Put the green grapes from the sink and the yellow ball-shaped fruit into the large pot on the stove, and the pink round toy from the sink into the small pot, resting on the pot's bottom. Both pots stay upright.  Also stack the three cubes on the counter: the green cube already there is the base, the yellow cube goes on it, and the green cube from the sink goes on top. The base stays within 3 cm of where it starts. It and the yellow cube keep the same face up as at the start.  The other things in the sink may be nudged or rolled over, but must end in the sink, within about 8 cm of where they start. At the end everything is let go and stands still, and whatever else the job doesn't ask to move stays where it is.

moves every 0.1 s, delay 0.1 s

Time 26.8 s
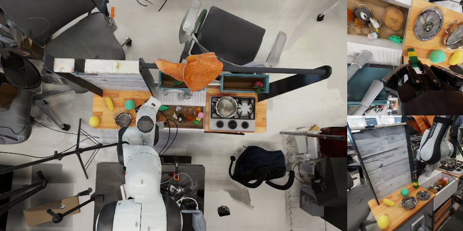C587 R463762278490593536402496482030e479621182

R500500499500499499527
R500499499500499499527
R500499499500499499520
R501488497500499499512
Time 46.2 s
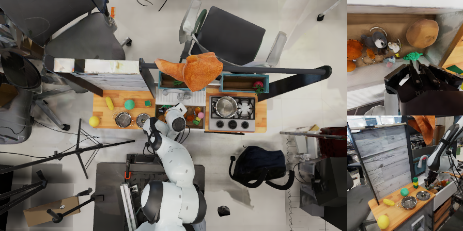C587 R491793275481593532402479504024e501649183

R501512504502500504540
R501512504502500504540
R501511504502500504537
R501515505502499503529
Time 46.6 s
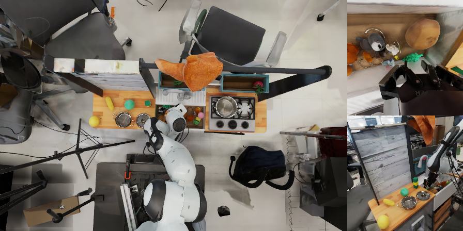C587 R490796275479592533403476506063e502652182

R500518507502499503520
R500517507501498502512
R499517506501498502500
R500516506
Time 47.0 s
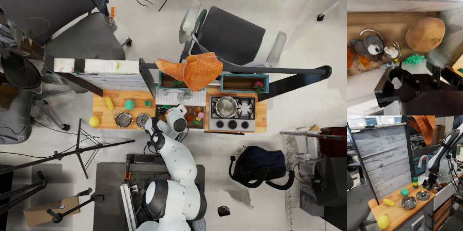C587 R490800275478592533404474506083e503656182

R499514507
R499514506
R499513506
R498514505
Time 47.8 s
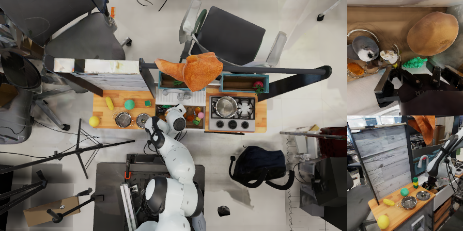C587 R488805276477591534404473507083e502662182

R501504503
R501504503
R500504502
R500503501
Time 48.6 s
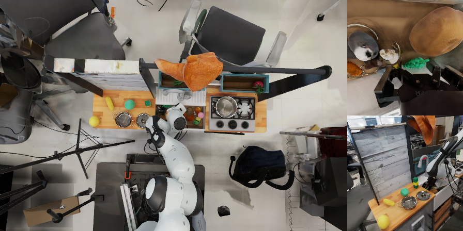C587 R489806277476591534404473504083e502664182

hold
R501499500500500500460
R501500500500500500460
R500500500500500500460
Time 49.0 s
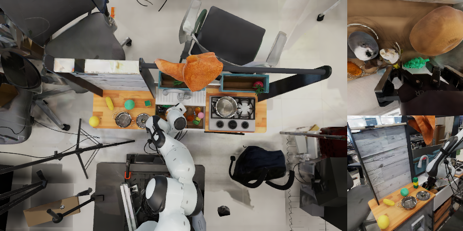C587 R489806278476591534404473504071e502664182

R500500500500500500460
R499500500500500500460
R499500500500500500460
R500494497500500500460
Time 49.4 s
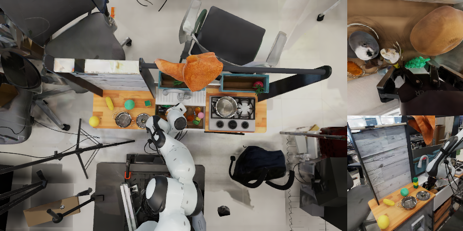C587 R489806277476591534404473504066e502664181

R501489494
R502477492
R504466489
R508448485
R510433481
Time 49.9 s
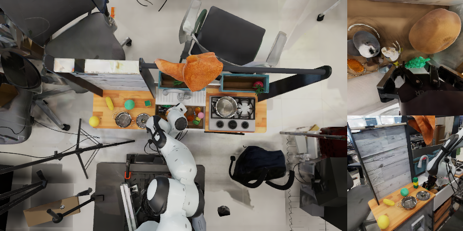C587 R489801277475591534404472504066e504658181

R517429479499502498490
R523430478498504498490
R531441478498506497490
R536452479497508496490
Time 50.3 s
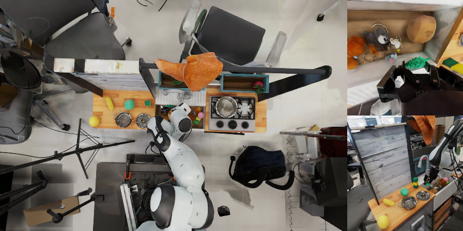C587 R495784275476591535404473505066e508644179

R540460482496510496490
R542466483496511495490
R542469484495512495490
R542469485495512496490
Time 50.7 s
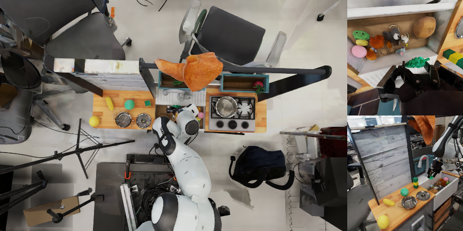C587 R507775274482592536404476513066e510634177

R542469486494512496490
R542469488495512496490
R543470489495513496490
R542471490495513496490
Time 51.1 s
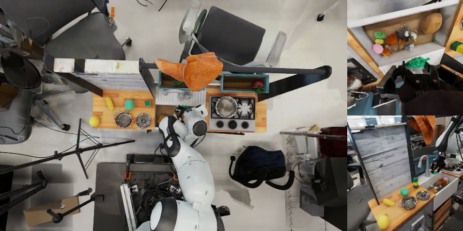C587 R520768273488593535405479523066e510628175

R543473490495513496490
R543474492495513496490
R544475494495513496490
R545475497495513496490
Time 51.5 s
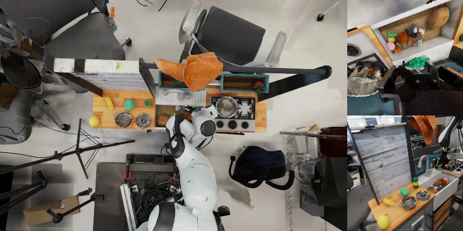C587 R533762271495594533407483533066e509624174

R545476498496514496490
R546476499496514496490
R546478500496514496490
R546479501496514496490
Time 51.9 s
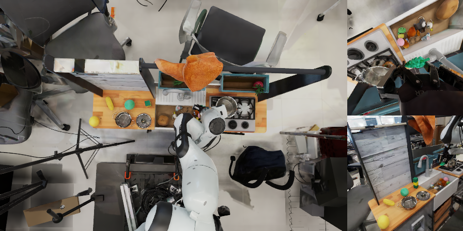C587 R547757271501596530411488543066e507622174

R547480502497514496490
R547482503497514496490
R548485505497514496490
R549489507497514496490
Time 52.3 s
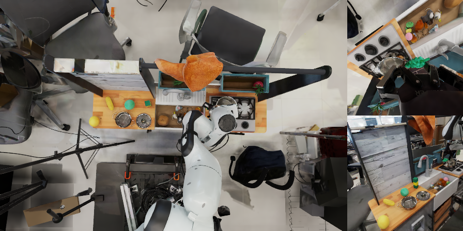C587 R559752272507596527415491552066e507622175

R550493509497514495490
R548497510497513495490
R538500509498510496490
R534503509498509496490
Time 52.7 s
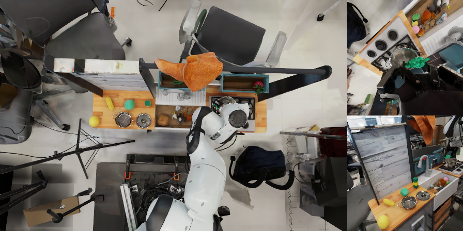C587 R573749273512597523421495562066e508627176

R530504508498508496490
R529504507498508496490
R527503506498507496490
R522502505498507496490
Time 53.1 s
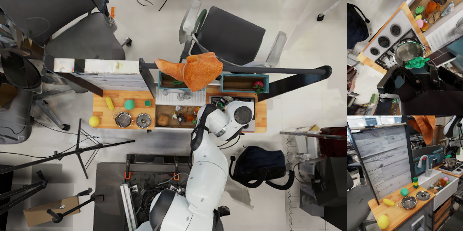C587 R579750275514597522424496565066e509632177

R517504503498505496490
R514506502498505496490
R512508501498504496490
R511509500498504496490
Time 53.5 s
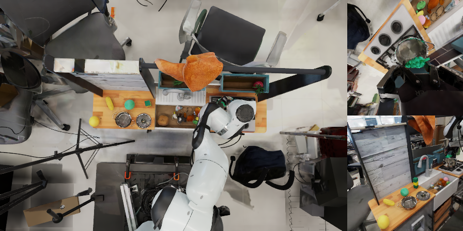C587 R581752276515597521426497567066e510636178

R511509500498504497490
R510506500498504497490
R510503500499503497490
R510500499499503497490
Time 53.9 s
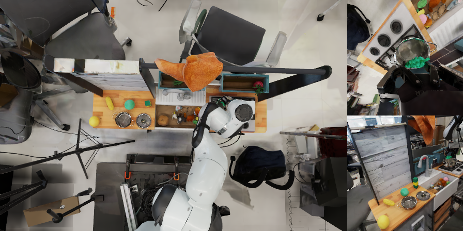C587 R582755276515597521426497567066e510639178

R510498499499503497490
R510498499499503497490
R510498498499503497490
R508499498499503497490
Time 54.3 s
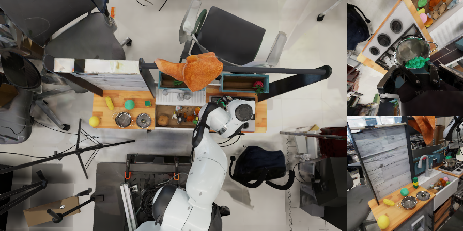C587 R583754276516597520427498568066e510639178

R505500498499502498490
hold
hold
hold
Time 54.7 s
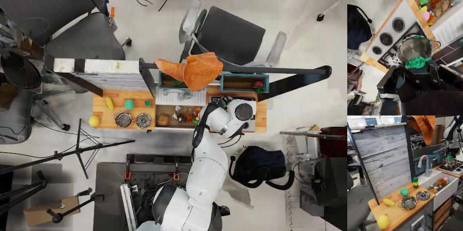C587 R584754275518596519428500569066e510640178

hold
hold
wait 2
R498508499500502500490
R496515499500504500490
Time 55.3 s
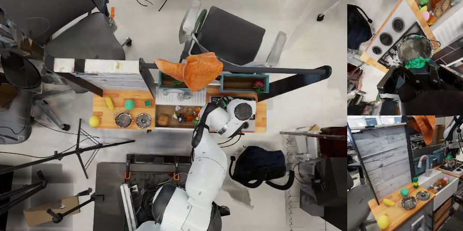C587 R584754275519596519428500570066e510640178

R496516499500504500490
R497517500
R499515502
R501513503
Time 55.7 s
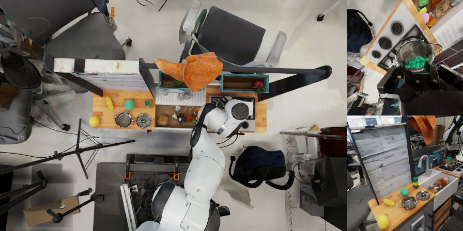C587 R582759274518597517431500572066e509643179

R503510503
R503509503
R503509503
R503510503
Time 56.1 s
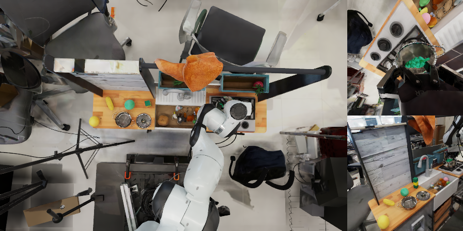C587 R582762274518597516431501572066e509645179

R503509503
R503507504
R503504504
R504501504
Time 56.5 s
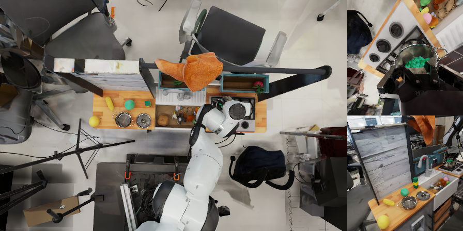C587 R582765274518597516431501572066e509647179

R504500504
R504500503
R503500503
R502501502
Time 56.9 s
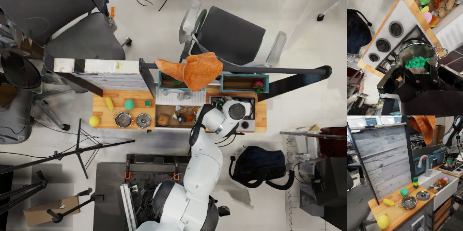C587 R582765274519597517431501572065e509647179

R502501501
hold
hold
hold
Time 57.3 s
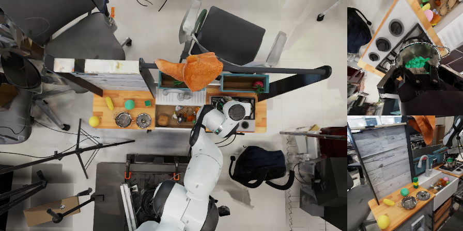C587 R583765274520596518431501572065e510648179

R498499502
R497500502
R497500501
R498500501
hold
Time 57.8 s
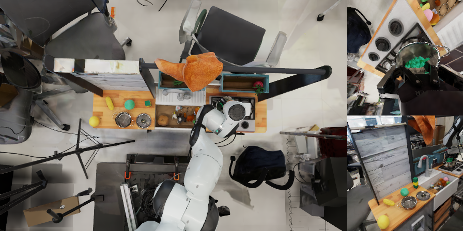C587 R583765275520596518431500572065e510648179

hold
hold
R499500499500500500514
R499499500500500500507
R499499500500500500507
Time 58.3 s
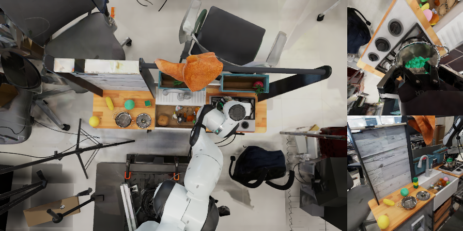C587 R583765275519596519431500572070e510648179

hold
R499488499
R499478499
R495465496500502500500
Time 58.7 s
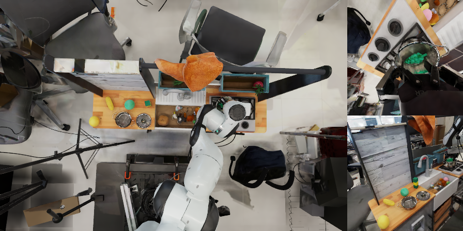C587 R583764276520596519431500573072e509646179

R490454492499505501500
R477462481499511502500
R466473471499517503500
R457487464499521503500
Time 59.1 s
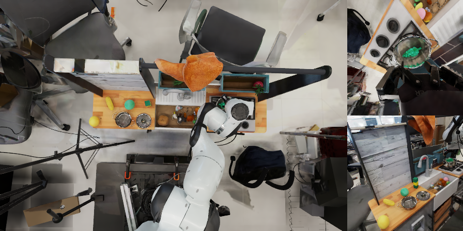C587 R582755277520596521435497576072e508640179

R453495461499524503500
R452500462499526503500
R454502465500527503500
R456505468500526502500
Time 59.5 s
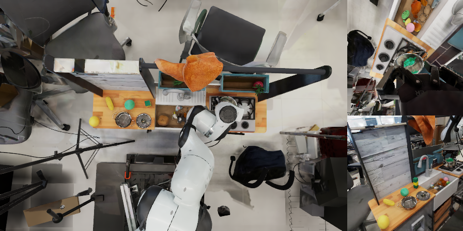C587 R567755270520597517457493590072e498630181

R459508471501526502500
R463514474501524502500
R468519477501522501500
R474524480500519501500
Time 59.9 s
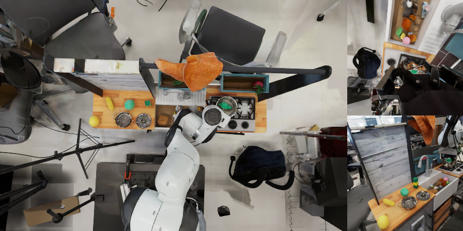C587 R554761266520597514479490597072e489628183

R479529484500517500500
R485535487500515499500
R490537490501513499500
R496529493500509498500
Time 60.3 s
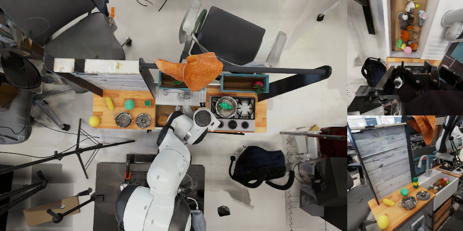C587 R546771262519598511495490599072e485631185

R501526497500506498500
R503521501501505498500
R504519503501504498500
R504518503501503499500
